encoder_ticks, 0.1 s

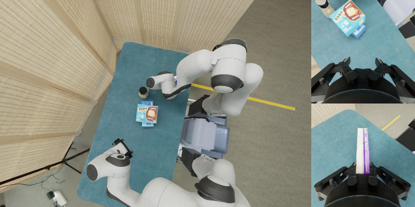R joints -3 19 -1 -137 -32 132 111, 397 -350 44, -34 -37 -86, -72 69 -1, 36. L joints 7 18 -8 -109 -13 115 88, 572 198 210, -18 -24 -95, -80 60 0, 83. Camera 411 38 1092, 5 -18 -98, -98 -22 0
2013,2269,2034,488,1687,3551,3312,36,2132,2249,1957,813,1903,3354,3046,83

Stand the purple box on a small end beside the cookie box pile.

2010,2205,2046,471,1711,3507,3282,0,2132,2249,1957,814,1903,3354,3046,84
